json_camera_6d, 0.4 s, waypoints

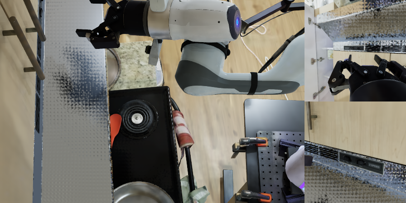R -156 -193 978, -94 -9 34, -23 89 -39, 89. Camera 1781, 0 -40 -92
{"arm": {"position": [-0.156, -0.193, 0.978], "rotation": [0.263, 0.443, 0.857, -0.230, 0.891, -0.390], "gripper": 0.089}}

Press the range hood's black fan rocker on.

{"done": true}
